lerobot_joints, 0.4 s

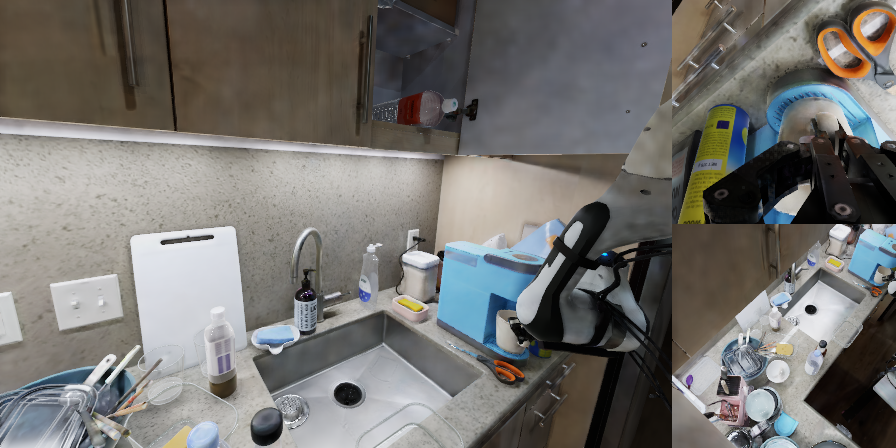R joints -23 32 0 -136 14 200 -2, 537 -276 101, 43 -28 -86, 55 83 0, 9. Camera 165 462 540, 89 -41 -21, -41 -91 3
{"j1.pos": -22.9, "j2.pos": 32.2, "j3.pos": 0.0, "j4.pos": -136.4, "j5.pos": 13.7, "j6.pos": 199.8, "j7.pos": -2.3, "grip.pos": 10}

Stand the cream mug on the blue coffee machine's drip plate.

{"j1.pos": -23.8, "j2.pos": 34.0, "j3.pos": 0.2, "j4.pos": -134.3, "j5.pos": 12.7, "j6.pos": 198.4, "j7.pos": -2.7, "grip.pos": 0}
